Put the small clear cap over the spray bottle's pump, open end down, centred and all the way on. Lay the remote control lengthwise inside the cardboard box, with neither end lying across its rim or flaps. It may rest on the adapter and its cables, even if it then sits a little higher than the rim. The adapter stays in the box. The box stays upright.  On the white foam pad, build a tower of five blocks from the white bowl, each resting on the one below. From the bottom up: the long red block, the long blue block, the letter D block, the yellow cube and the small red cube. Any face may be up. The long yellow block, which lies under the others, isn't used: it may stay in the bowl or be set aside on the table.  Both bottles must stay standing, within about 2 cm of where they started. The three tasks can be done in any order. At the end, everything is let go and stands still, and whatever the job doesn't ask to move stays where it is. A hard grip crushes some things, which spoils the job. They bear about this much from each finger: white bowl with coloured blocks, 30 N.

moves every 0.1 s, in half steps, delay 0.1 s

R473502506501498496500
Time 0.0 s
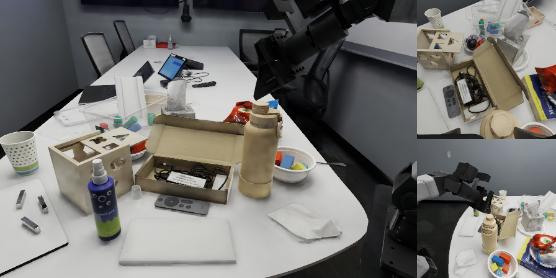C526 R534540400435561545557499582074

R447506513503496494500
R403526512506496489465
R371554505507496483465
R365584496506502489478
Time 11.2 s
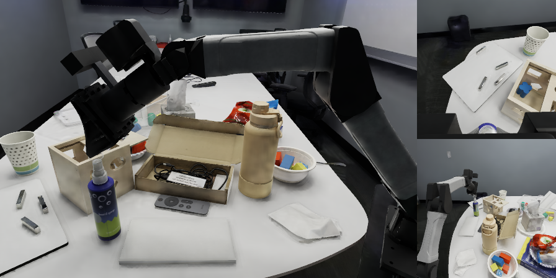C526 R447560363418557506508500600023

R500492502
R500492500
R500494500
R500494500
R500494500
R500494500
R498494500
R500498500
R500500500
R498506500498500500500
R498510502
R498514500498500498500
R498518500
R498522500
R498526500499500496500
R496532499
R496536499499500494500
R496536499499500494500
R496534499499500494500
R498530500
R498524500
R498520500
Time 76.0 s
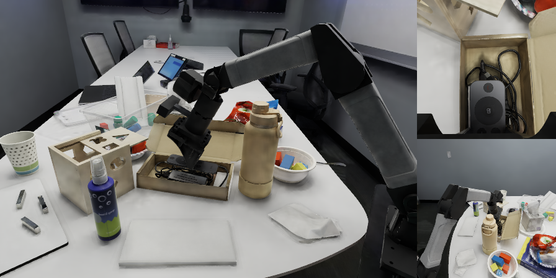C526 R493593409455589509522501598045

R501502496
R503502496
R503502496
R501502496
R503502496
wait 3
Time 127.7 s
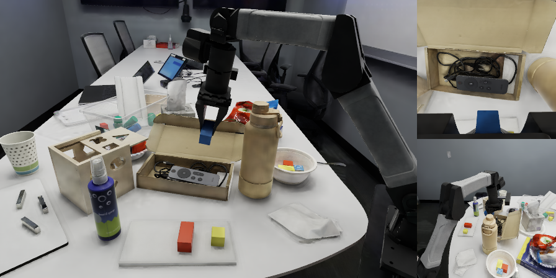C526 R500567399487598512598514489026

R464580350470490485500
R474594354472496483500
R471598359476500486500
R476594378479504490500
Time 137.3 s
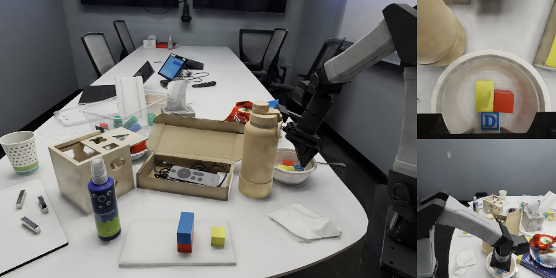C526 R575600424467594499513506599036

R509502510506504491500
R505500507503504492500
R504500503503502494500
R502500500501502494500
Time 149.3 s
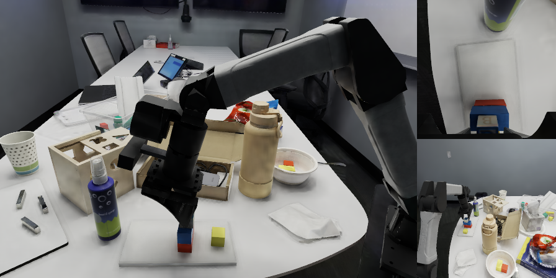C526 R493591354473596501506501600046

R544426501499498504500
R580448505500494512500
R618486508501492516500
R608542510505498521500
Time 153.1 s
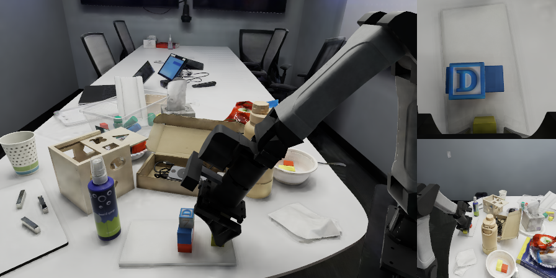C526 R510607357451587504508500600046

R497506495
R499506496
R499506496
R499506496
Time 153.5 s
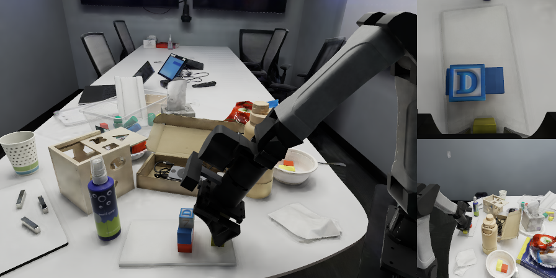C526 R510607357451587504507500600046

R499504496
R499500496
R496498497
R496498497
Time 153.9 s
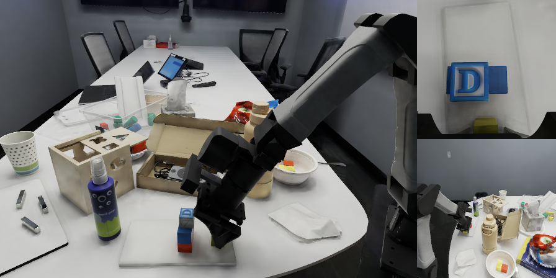C526 R510608357452587503506500600046

hold
R498498500500500500494
R498498502500502500494
R498498500500500500488
R498498500500500500488
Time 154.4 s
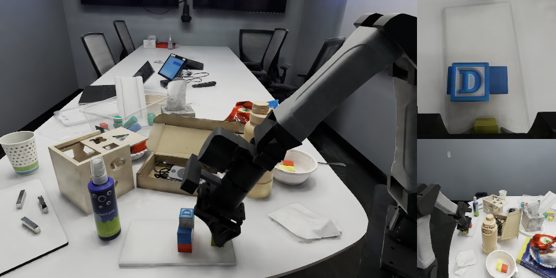C526 R510608357451587503505500600037

R498498500500500500488
R498498502500502500489
R498498502500502500494
R498498502500502500490
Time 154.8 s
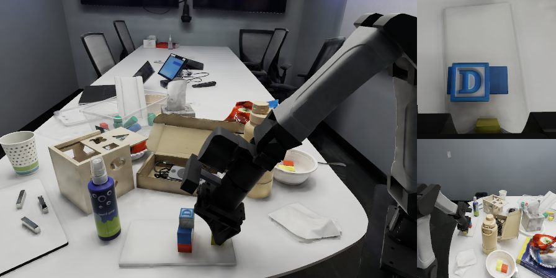C526 R510608357451587503505500600028

R500498500500500500494
R502500500500500500494
R510480500500500500494
R516460499500500500504
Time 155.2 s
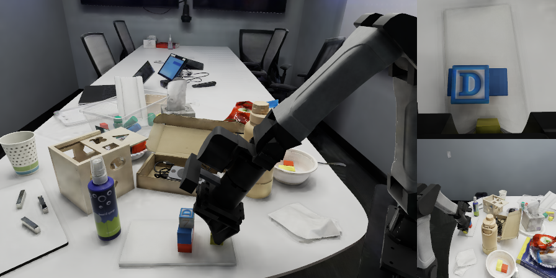C526 R510608357451587503505500600027

R523422498501504496500
R520386499501508496500
R488348498504506499500
R466334494506504499500
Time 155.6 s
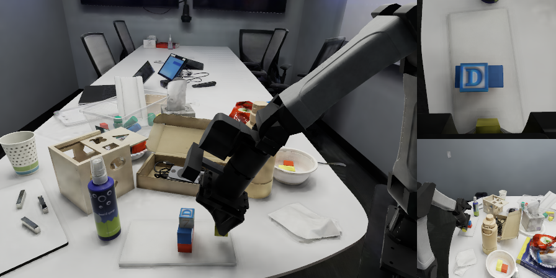C526 R511598357453588503506500600027

R439378490503500496500
R427430486499498494500
R451504490496498487500
R482552489495498481500
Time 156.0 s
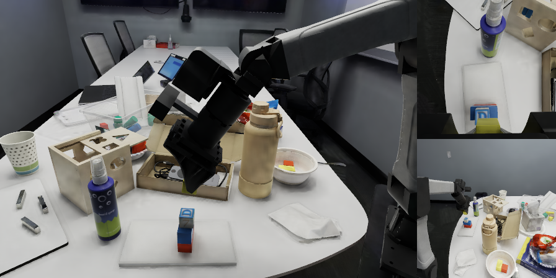C526 R493574357444583504506499600027

R514550488495500481500
R514524490498500489500
R508502491
R503496492
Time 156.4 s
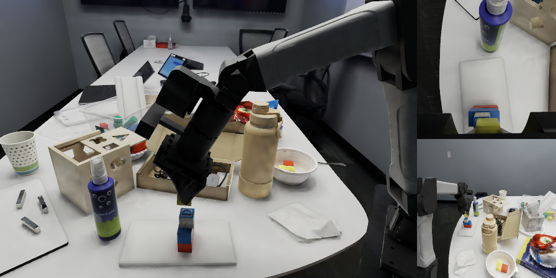C526 R492581356451587503506499600027

R503496492
R503496492
R503496492
R503496492
R503496494
R503496496
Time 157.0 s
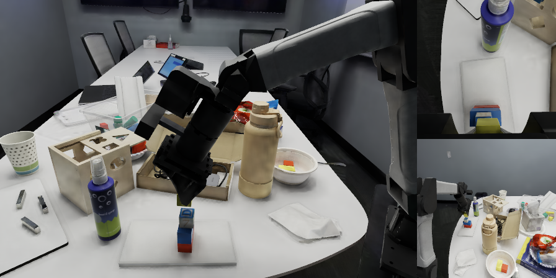C526 R493581356451587503506500600027

R502496500
R502496500
R502496500
R500496500
R500496500
R502496500
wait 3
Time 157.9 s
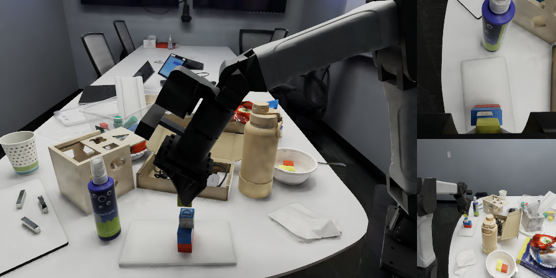C526 R493581355451587503506500600027

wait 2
R502504500
R502504500
R500512498
R499518494500500498500
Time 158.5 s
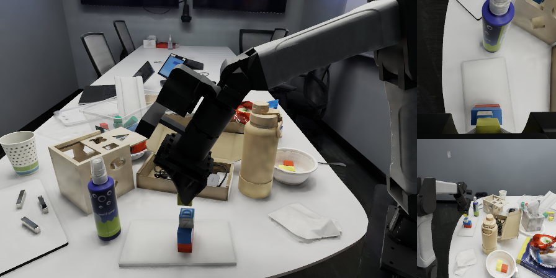C526 R493581355451587503506500600027

R497522491
R494524489500500498500
R491526490
R491526494
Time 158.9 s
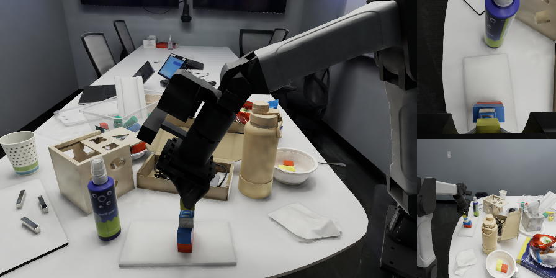C526 R494582354453588502506500600027

R492528499
R492528501
R490524500
R488522500
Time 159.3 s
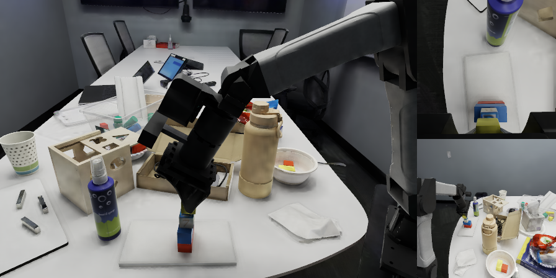C526 R495584353453588502505501600027

R488522500
R490522500
R490522500
R490520500
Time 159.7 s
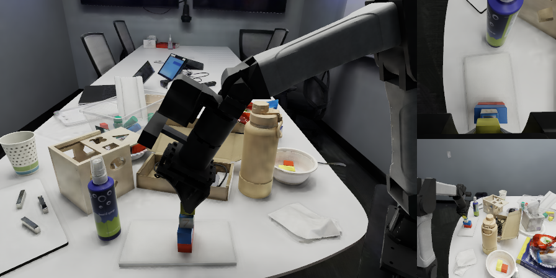C526 R494584353452588502506501600027

R490520500
R490520500
R492520501
R496518499
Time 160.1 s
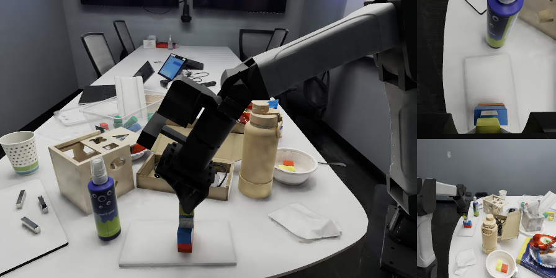C526 R494585353452588502506501600027

R498510500
hold
hold
hold
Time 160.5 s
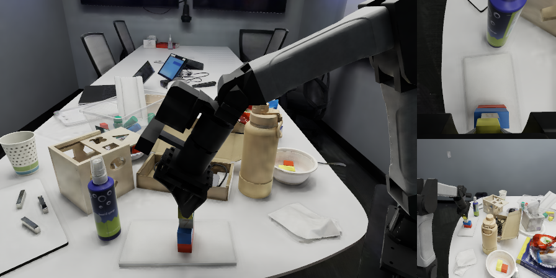C526 R493587353452588502506501600027

hold
hold
R502500500500500500521
R502500500500500500521
R502500500500500500515
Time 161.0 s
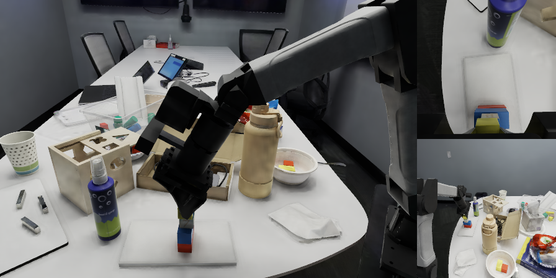C526 R493587353452588502506501600042

hold
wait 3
R506476501
R512456500
R515434517498506502500
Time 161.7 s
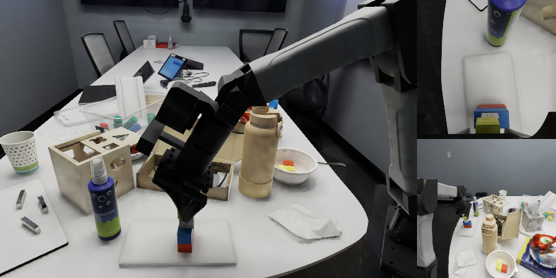C526 R494587353453588502506501600048

R516410535497510504500
R513388579493522507500
R515380618490534511500
R529388645487542508500
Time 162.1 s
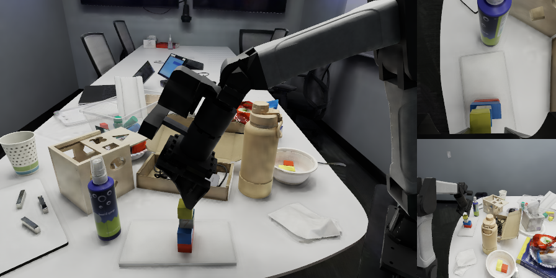C526 R495579359453588503511502599048

R545400645485542506500
R557412631484540501500
R565418622484538501500
R574422618481538503494
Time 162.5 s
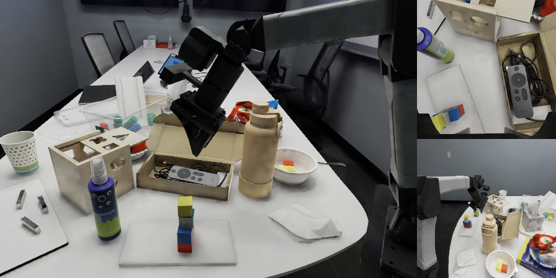C526 R499567385452587512536507593048

R580430619481540503494
R590444616480542499500
R593454613480544497500
R600478606477546492500
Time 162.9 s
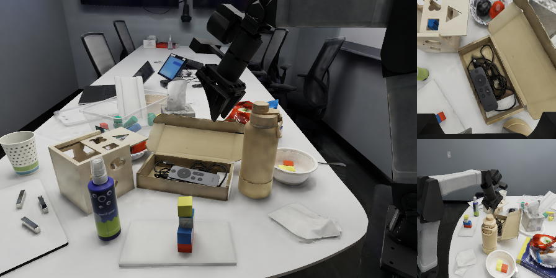C526 R510556408453586519558513581042

R605504599474548488500
R616534582470554483500
R618550570471558479500
R620566548473564477500
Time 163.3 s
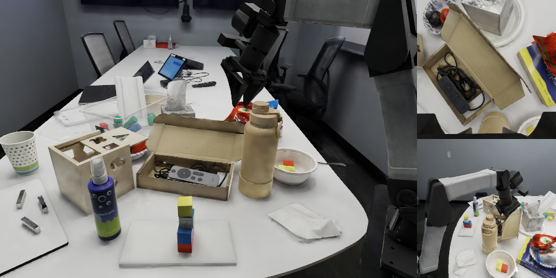C526 R526556427463590523578517560042

R622580533478570474500
R627592515482574473500
R628584511492576476500
R622570512507578483500
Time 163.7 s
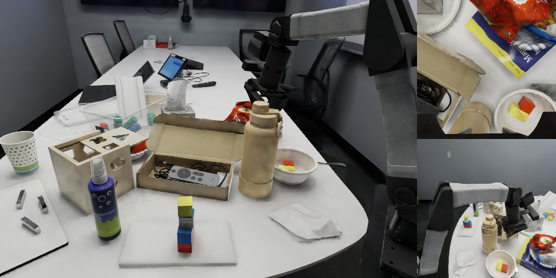C526 R546572430485597517596510528042

R615558517518576489500
R589552525523564496500
R568556532525552498500
R537546535524536502500
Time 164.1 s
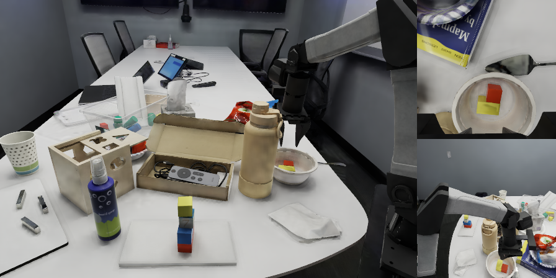C526 R564587427503599517600498493042

R519534532522522504500
R503506533519512505500
R499488532517508507500
R499480528513506504500
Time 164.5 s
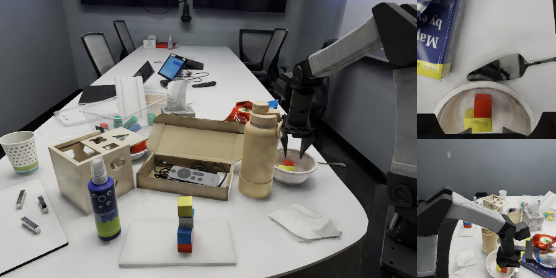C526 R568596427506598521598498483042

R503480521510504504500
R506482515508504503500
R506482513508504503500
R504482513506502503500
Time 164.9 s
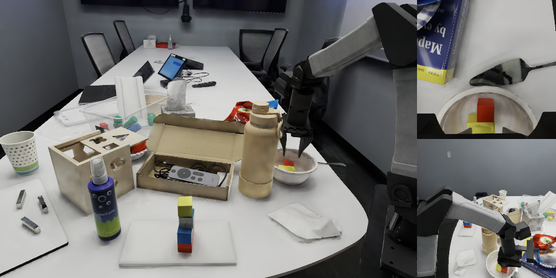C526 R568596429505597523598499482042

R503484509
R499492504
R500496502
R500496502
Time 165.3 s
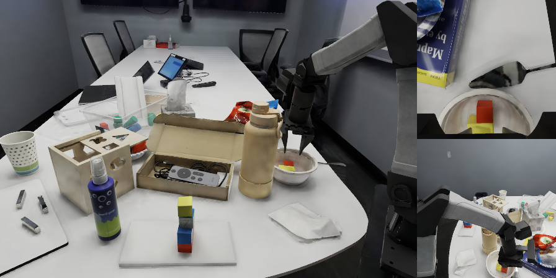C526 R568594430504597525598501480042

R498496502
R498496502
hold
hold
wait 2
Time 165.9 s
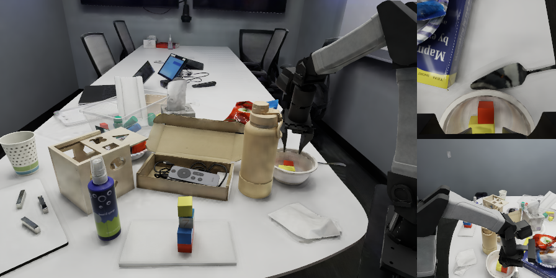C526 R568593431504596526598501480042

hold
R499512496
R495522495500502500500
R495532495
R493540491
R497542491
R497540495
R496546501
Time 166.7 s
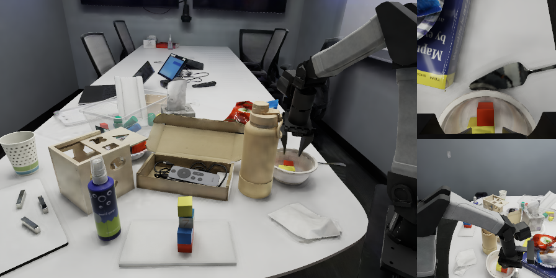C526 R568595431504596527598502480042

R497558504
R500572500
R503578496495502495500
R505572497495502495500
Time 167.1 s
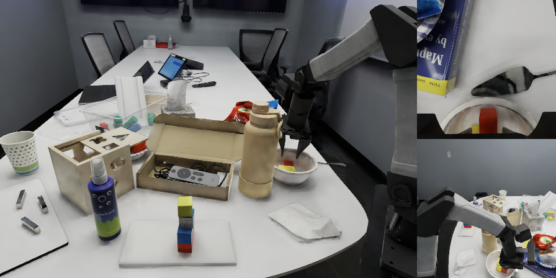C526 R567599432503596528598502480042

R505564497
R505550497
R505540495
R505534493
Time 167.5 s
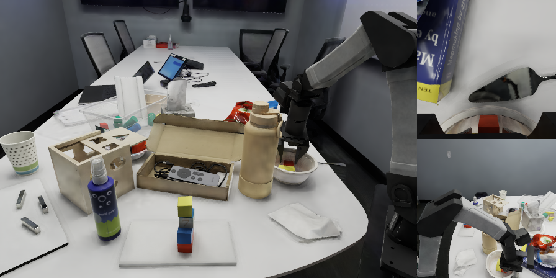C526 R567604433503596528598502480042

R506532491
R506532489494500497500
R506532487494500497500
R506530487494500497500
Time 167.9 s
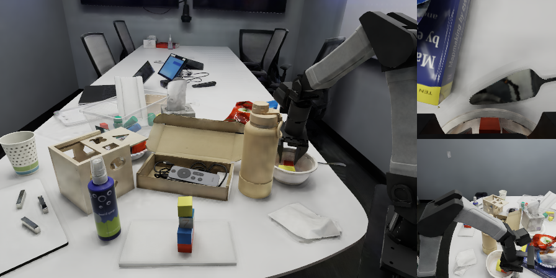C526 R567605433503596528598502480042

R504520490
R500506500
R499498504
R499496504
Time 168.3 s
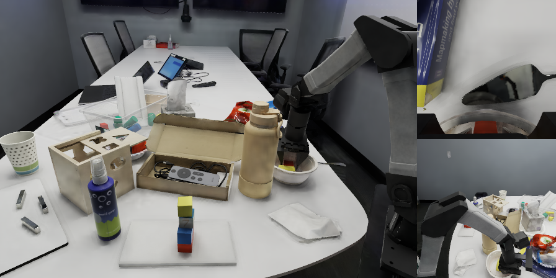C526 R568609431505597525598500480042

hold
hold
hold
R500498500500500500494
R500498500500500500494
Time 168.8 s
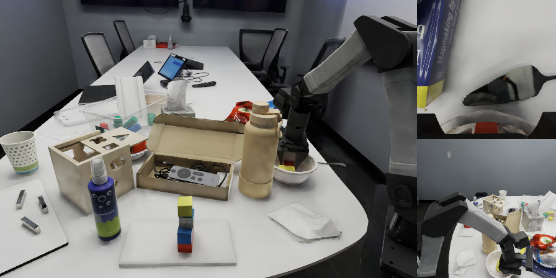C526 R568609431505596526598501480040

R500498500500500500488
R500498500500500500488
R500498500500500500488
R500498500500500500490
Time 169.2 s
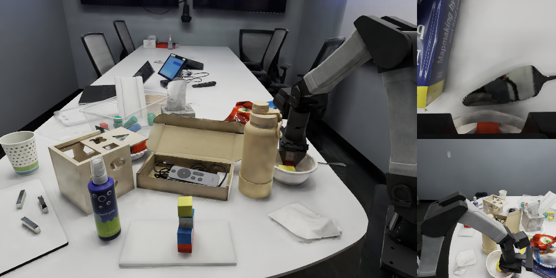C526 R568609431505596526598501480027

R500498500500500500494
R500498500500500500494
R501478496500500500494
R502458490500500500504
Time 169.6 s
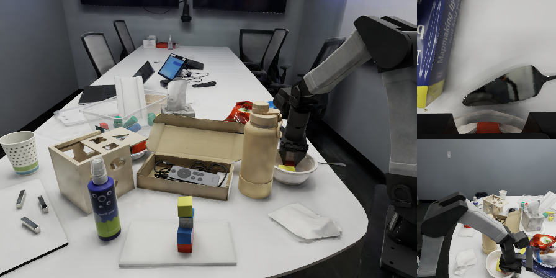C526 R568609431505596526598501480026

R502426486
R502394490
R490366498506498503500
R480354501506494503500
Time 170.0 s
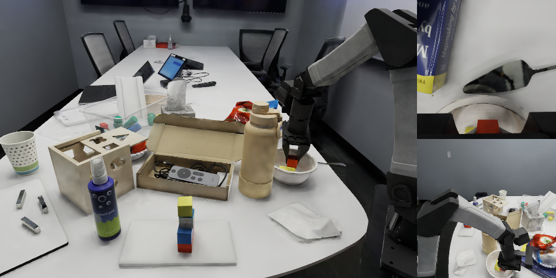C526 R568600430505597525598500480026

R446358505507480505500
R416366504509466506500
R385384497509452508500
R369400492507444507500
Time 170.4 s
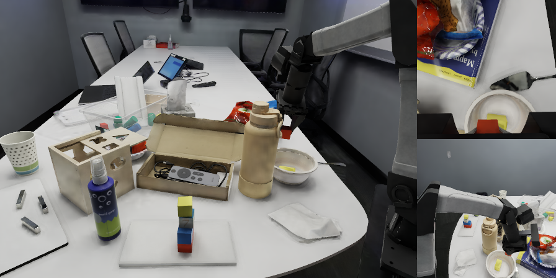C526 R559577435498594535599506489026

R362428475501436504500
R359454460496432501500
R364478431492428497500
R365488413491424494500
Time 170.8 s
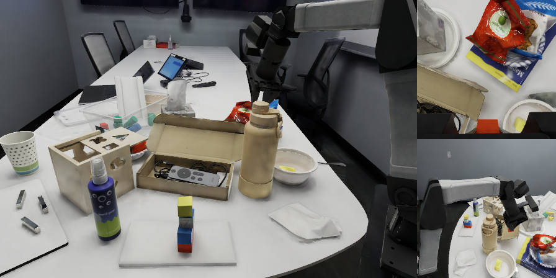C526 R535562435482590540597511520026

R376500390489424492500
R384508379488424490500
R401520366488426486500
R412526358488426484500
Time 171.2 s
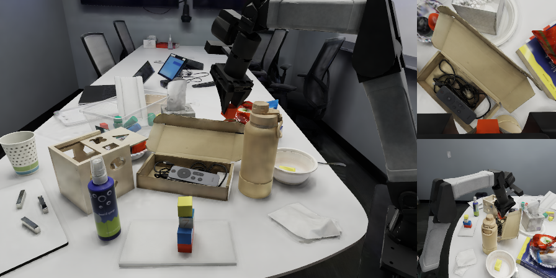C526 R514560420470591529583509555026

R428532350491428482500
R435534345493430483500
R445534343495432483500
R451534342497434483500
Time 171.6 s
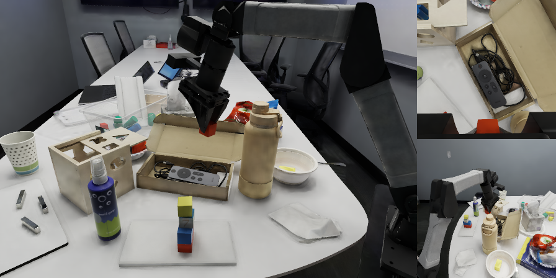C526 R500563396469594516558506581026

R460534341498436486500
R466534340500436488500
R475534356502442490500
R483536371503448492500
